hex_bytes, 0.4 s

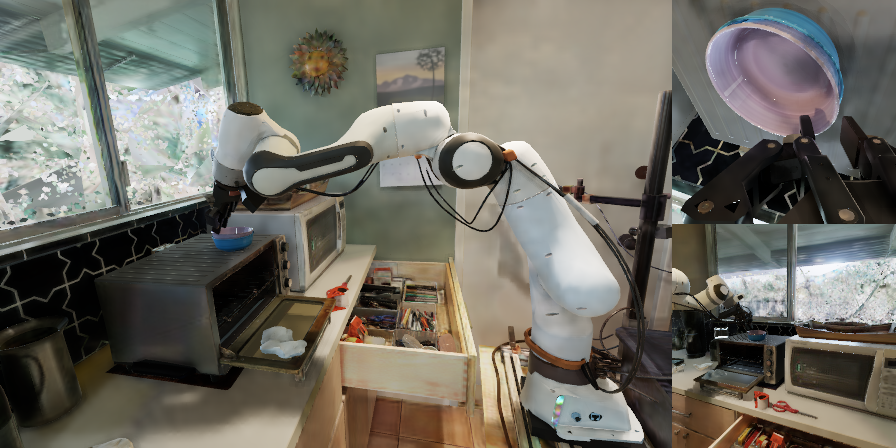R -322 195 870, -41 81 42, -30 32 -90, 28. Camera 757, -1 23 97, 100 5 0

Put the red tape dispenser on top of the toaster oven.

A6067278568E7C965EAE3
